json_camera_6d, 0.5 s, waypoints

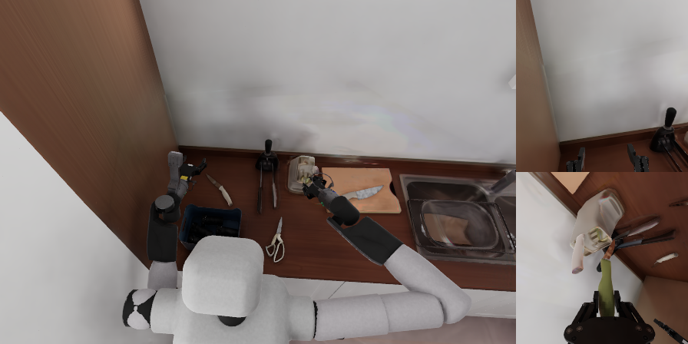R 186 39 1131, -27 -31 91, -71 70 3, 24. L -252 -47 1207, 18 -65 74, 98 17 -9, 70. Camera 1257, 3 -56 -83
{"right": {"position": [0.186, 0.039, 1.131], "rotation": [0.650, 0.639, 0.412, -0.709, 0.705, 0.025], "gripper": 0.024}, "left": {"position": [-0.252, -0.047, 1.207], "rotation": [0.070, -0.742, -0.666, 0.980, 0.174, -0.091], "gripper": 0.070}}

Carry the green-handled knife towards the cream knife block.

{"right": {"position": [0.155, 0.046, 1.130], "rotation": [0.933, 0.164, 0.320, -0.265, 0.914, 0.306], "gripper": 0.000}, "left": {"position": [-0.252, -0.047, 1.207], "rotation": [0.070, -0.742, -0.666, 0.980, 0.174, -0.091], "gripper": 0.070}}
